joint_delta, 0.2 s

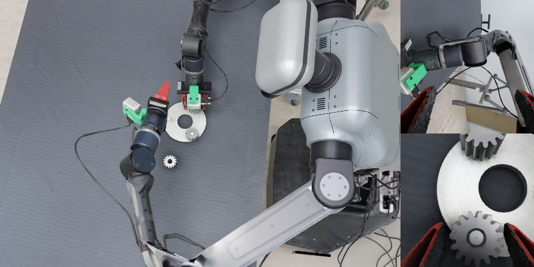R joints 11 143 -62 -24 -56 -15, 331 -73 32, -4 50 -87, 100 8 0, 49. L joints -36 140 -69 -45 33 -31, 393 9 302, -14 -92 -37, -10 -36 93, 67. Camera 263 444 1408, 3 -29 -96, -99 -11 0

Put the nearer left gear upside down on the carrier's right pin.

R500499501499500500519 L500500500500500500501
